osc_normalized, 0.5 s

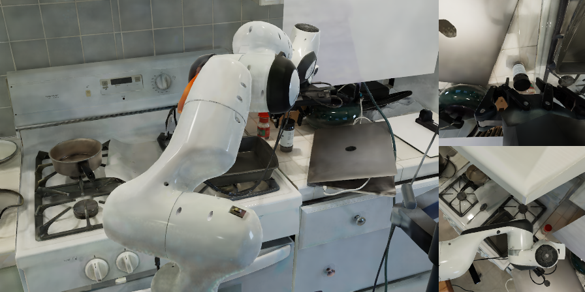R 771 -286 98, 23 6 -97, -20 98 1, 71. Camera -571 -57 748, 88 -1 -48, -1 -100 0

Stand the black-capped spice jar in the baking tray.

[0.000, 0.004, -0.036, -0.001, -0.005, -0.001, 0.29]
